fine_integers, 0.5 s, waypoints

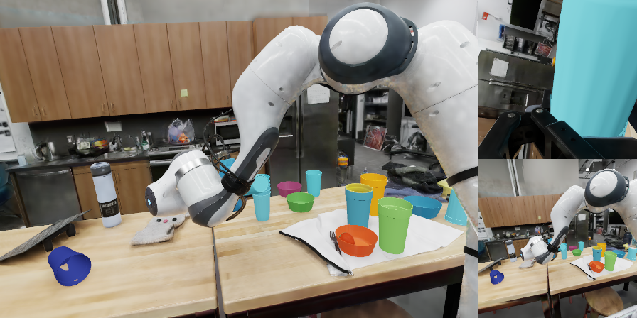R 534 249 212, 53 -83 -19, -31 2 -95, 71. Camera -199 452 489, 94 -23 -24, -26 -96 -8
53359,24869,21178,-9149,20923,-18600,7133

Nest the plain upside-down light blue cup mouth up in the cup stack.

58723,20664,27342,-2302,17591,-16352,3131
